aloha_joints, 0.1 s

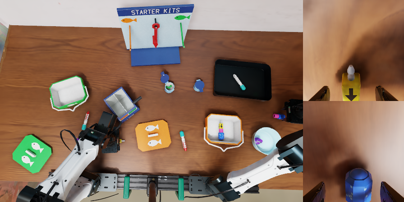R joints -47 137 112 -64 0 47, 310 -597 32, 1 0 -100, -100 9 -1, 46. L joints -19 77 31 -40 10 -114, 174 166 26, 2 -17 -98, 100 7 1, 41. Camera 145 6 874, 25 1 -97, 3 -100 0
[-0.331, 1.341, 0.533, -0.701, 0.174, -1.985, 0.42, -0.814, 2.398, 1.960, -1.123, 0.002, 0.813, 0.48]

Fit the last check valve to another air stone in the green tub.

[-0.352, 1.364, 0.514, -0.667, 0.166, -2.000, 0.43, -0.815, 2.407, 1.911, -1.091, 0.002, 0.812, 0.48]
